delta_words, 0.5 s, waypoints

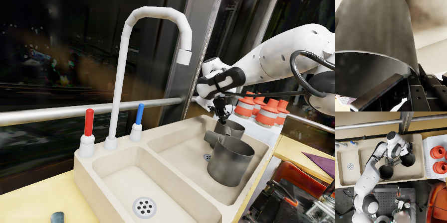R 377 283 811, 54 83 13, -27 2 96, 6. Camera 428, 8 34 94, 97 -23 0

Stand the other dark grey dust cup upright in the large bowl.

R right 2 down 2 away 7 tipaway 1 cw 1 tipright 1 close 6
